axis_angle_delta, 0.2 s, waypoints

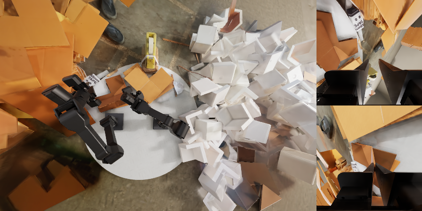R 203 83 121, 44 40 -80, -72 -37 -58, 2. L 226 273 289, 75 5 -66, 60 35 72, 24. Camera 71 -11 867, 9 -19 -98, 1 -98 19

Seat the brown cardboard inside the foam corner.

right position: -1.3 0.0 1.3; rotation: -0.42 0.90 -0.13 10.2; gripper: 0.0
left gripper: 2.5
